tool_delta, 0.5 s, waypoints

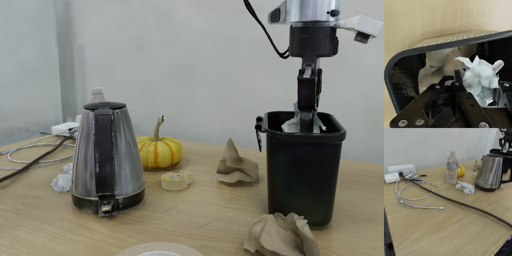R 199 142 672, 1 100 -3, -36 -2 -93, 36. Camera 304, 0 22 98, 100 0 0

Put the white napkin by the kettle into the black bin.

R496494556502497499464
